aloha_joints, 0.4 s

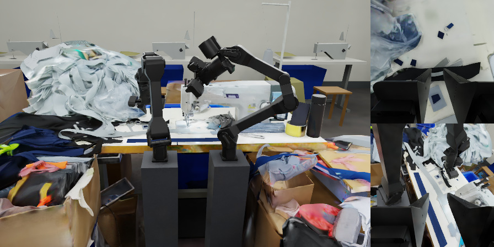R joints 71 35 59 -63 15 -11, 103 18 265, 49 62 -61, 87 -39 30, 34. L joints 14 100 65 -30 8 22, 396 215 60, 45 -4 -89, -15 -99 -3, 22. Camera -944 91 525, 93 -5 -37, -5 -100 1
[0.247, 1.742, 1.140, -0.525, 0.146, 0.380, 0.26, 1.231, 0.613, 1.036, -1.108, 0.262, -0.186, 0.39]

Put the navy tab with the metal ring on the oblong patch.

[0.199, 2.037, 1.564, -0.757, 0.235, 0.677, 0.26, 1.225, 0.631, 1.043, -1.114, 0.259, -0.184, 0.39]
